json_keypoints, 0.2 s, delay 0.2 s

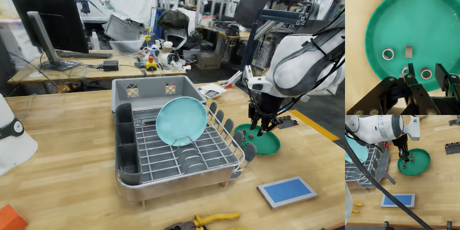R 539 89 66, -1 2 -100, -99 -16 1, 35. Camera 125 539 480, 79 -20 -58, -21 -98 5
{"arm": {"points": [540.2, 86.5, 186.4, 566.3, 93.3, 66.2, 511.9, 84.8, 66.6]}}

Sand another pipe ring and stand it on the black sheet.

{"arm": {"points": [526.6, 107.6, 179.1, 553.6, 111.3, 59.0, 499.2, 103.3, 59.1]}}
